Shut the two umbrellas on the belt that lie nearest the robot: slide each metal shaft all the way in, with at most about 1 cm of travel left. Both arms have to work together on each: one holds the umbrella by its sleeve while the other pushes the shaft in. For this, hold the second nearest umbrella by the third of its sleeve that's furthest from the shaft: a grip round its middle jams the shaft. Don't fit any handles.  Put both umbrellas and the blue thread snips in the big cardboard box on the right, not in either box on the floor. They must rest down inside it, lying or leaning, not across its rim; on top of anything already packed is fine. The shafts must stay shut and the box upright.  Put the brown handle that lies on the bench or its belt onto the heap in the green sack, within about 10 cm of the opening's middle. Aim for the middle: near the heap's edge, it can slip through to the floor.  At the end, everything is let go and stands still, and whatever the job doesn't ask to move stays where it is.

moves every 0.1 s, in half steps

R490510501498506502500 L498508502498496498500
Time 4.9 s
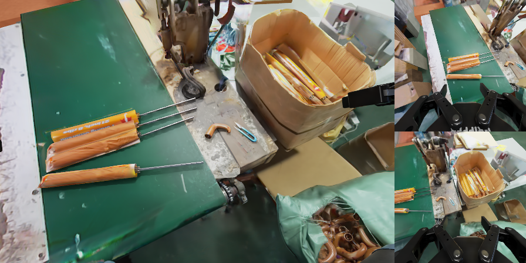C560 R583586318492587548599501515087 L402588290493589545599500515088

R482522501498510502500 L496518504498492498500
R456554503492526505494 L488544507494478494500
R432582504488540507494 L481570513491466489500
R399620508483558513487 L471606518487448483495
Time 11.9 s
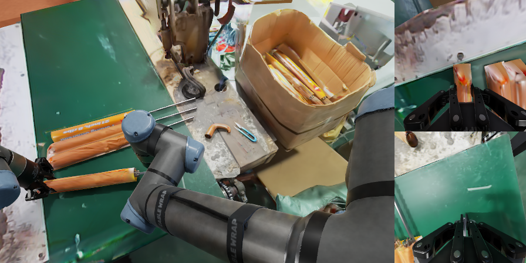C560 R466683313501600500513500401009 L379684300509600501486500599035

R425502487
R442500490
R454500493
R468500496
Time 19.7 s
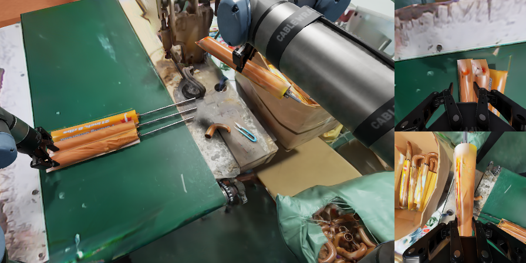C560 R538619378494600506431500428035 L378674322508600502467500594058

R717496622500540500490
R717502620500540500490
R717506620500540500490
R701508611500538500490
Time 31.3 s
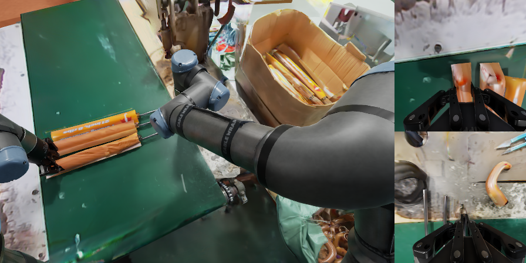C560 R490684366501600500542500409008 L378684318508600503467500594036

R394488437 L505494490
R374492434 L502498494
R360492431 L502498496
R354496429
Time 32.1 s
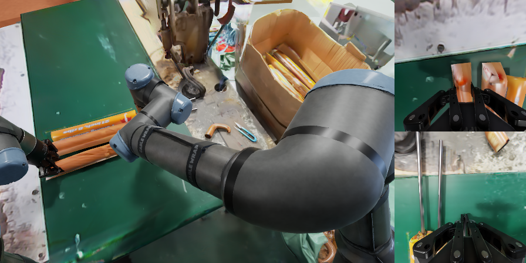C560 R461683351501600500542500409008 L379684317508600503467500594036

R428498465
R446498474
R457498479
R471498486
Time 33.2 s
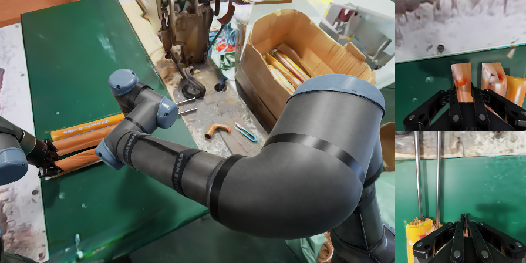C560 R453684347501600500542500409008 L378684317508600503467500594036

R492496497500498502540
R492494497500498502540
R492492497500498502540
R492488497500498502540
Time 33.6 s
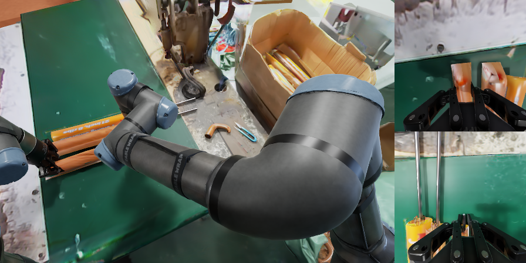C560 R452684346501600500542500409029 L379684317508600503467500594036

R496478500500500500538
R496466500500500500523
R488442497500500502511
R478424493500500502511
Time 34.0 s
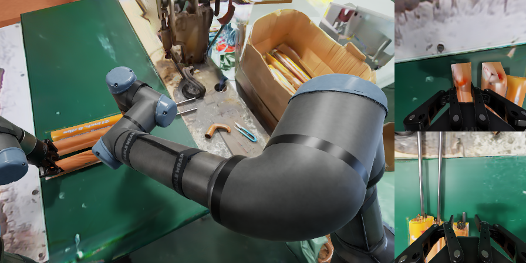C560 R452681346501600500542500409059 L379684317508600503467500594036

R445430478500500504500
R412442466498502506500
R369460450497502508500
R336476435495502510500
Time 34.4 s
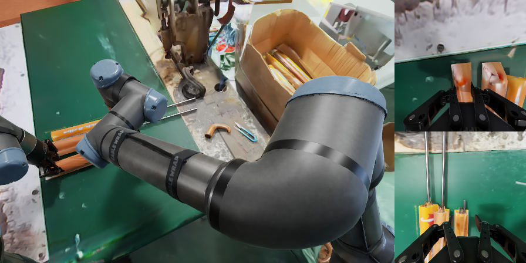C560 R442673343499600499542500409059 L379684317508600503467500594036

R316490426495502510500
R305494421495502510500
R322506427495502510500
R342514434496502508500
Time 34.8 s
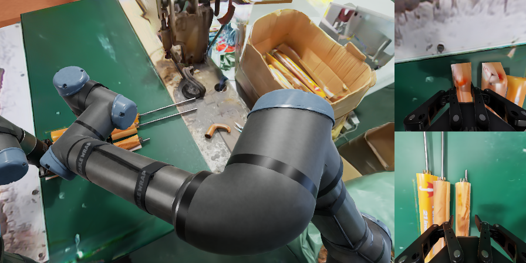C560 R420673334495600498541500409059 L379684317508600503467500594036

R383538450498500506500
R416560465
R449562479
R469558488
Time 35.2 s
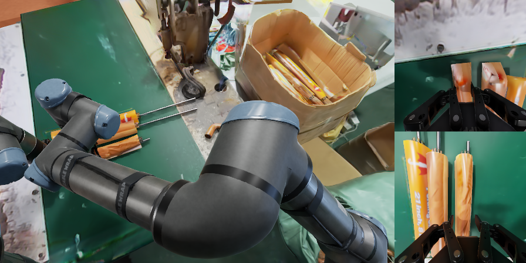C560 R409679329493600497541500409060 L379684317508600503467500594036

R482548493
R488538495
R492528497
R496520498
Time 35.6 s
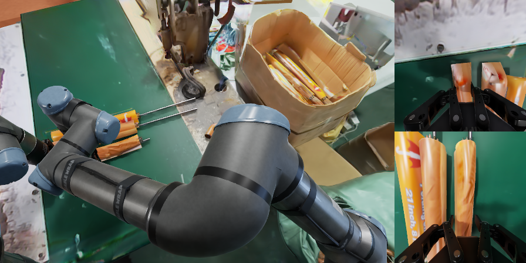C560 R407683329492600497541500409060 L379684317508600503467500594036

R498514498498500500460
R500508498498500500460
R500506498498500500460
hold
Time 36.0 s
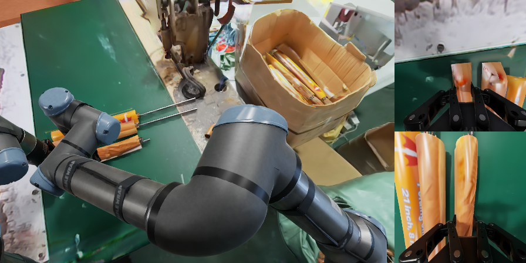C560 R407685328492600496541500409042 L379684317508600503467500594036

R500502500500500500460
R500502502500500500460
R500502502500500500461
R500502502500500500461
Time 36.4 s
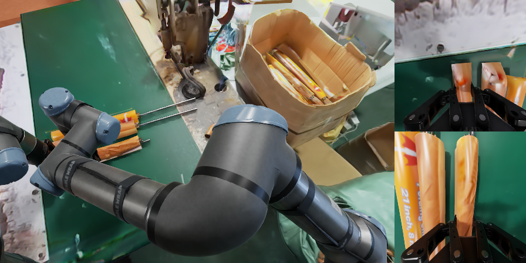C560 R407685328492600496541500409039 L379684317508600503467500594036

L500498500500500500522
L500498500500500500522
L500494500500500500522
L500490500500500500522
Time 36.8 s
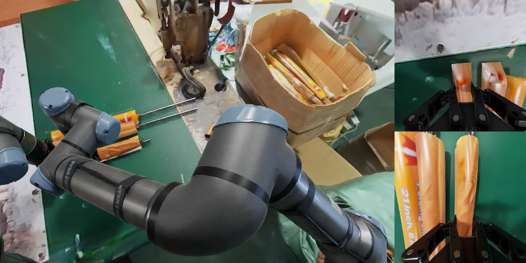C560 R407685328493600496541499409039 L379684317508600503467500594045

R508490504 L498476500500500500521
R515476509 L496464500500500500505
R541446521 L490428495
R566418530 L484394493
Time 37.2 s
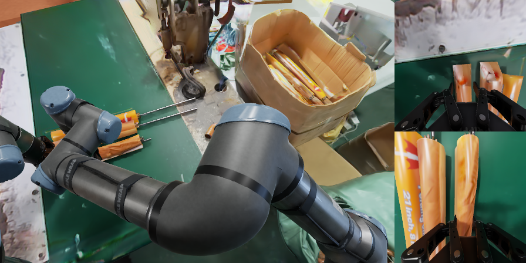C560 R409683329493600496541499409039 L378679317508600503467500594058

R605392545500512500490 L465366484
R637378557500524500490 L446346474
R666374567500536500490 L426348465500500500508
R686376572502546500490 L412354458500500500508
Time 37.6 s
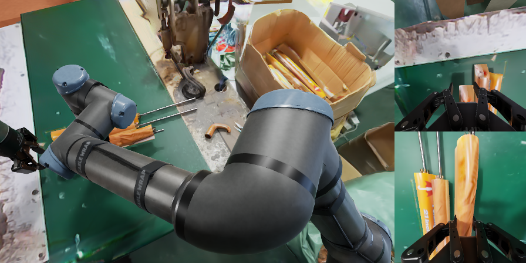C560 R421672335493600496536499407039 L374665316508600503467500594058

R698380575502550500490 L420382463500500500509
R706382577502552500490 L432406468500500500509
R708384577500554500490 L453438477
R709384579500554502490 L471462486
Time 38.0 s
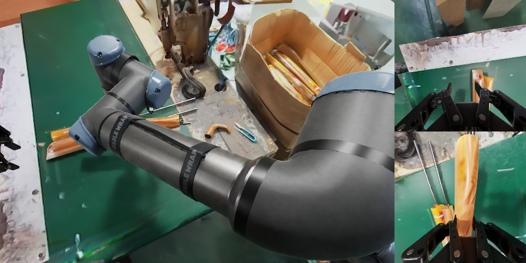C560 R447656345492600499513500401039 L364651311508600503467500594066

R709386579500556502490 L485480491
R709386579500556500490 L492490496
R710386577500556500490 L496494498
R712386578500554500490 L498496498
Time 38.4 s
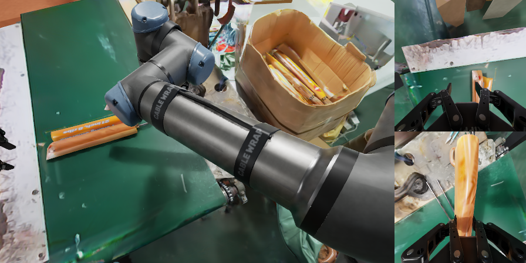C560 R472642355492600500490499401039 L363649310508600503467500594066

R712390578500554500490
R713392580502554500490
R715400582502556500490
R717408584502556500490
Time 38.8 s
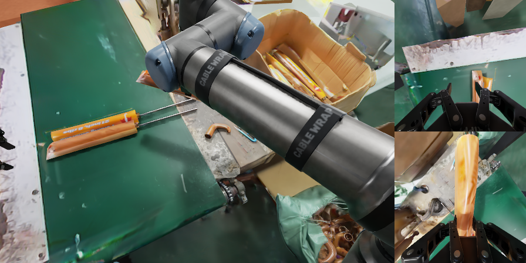C560 R498630365492600502467500405039 L363649310508600503467500594066

R719418590502554500490
R721428592500550500490
R722442596500546500490
R724454598500542500490
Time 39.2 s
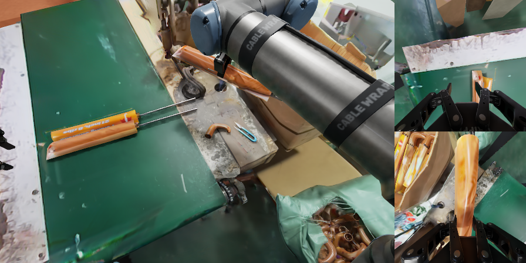C560 R524622376493600504448500415039 L363649310508600503467500594066

R726468601500540500490
R726482603500538500490
R726492605500536500490
R726498605500536500490
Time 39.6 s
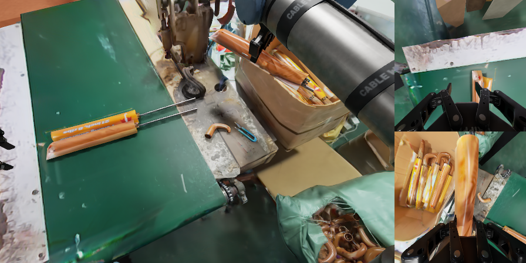C560 R551619388494600505435500424039 L363649310508600503467500594066

R726500607500536500490
R726502607500536500490
R726504607502536500490
R724504606502536500490
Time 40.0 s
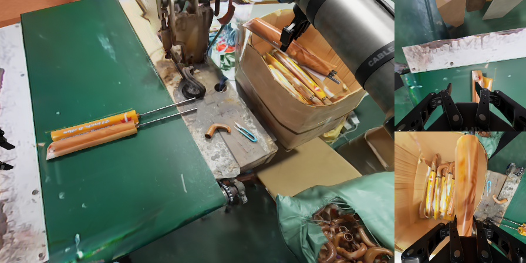C560 R578620402495600506424500435039 L363649310508600503467500594066

R708504597502534500490
R693504590500532500490
R652502570500524500490
R619502554500518500490
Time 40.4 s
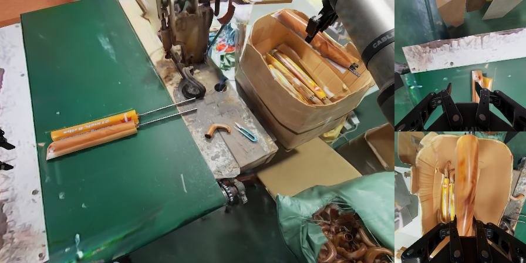C560 R600620413495600507416500445039 L363649310508600503467500594066

R576500533500512500490
R545500519500508500490
R523498510
R512498505
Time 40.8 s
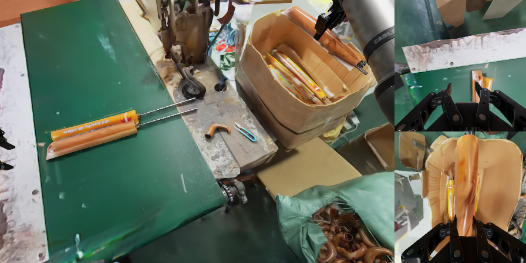C560 R607621416496600507414500448039 L363649310508600503467500594066

R506498502
R504498502
hold
hold
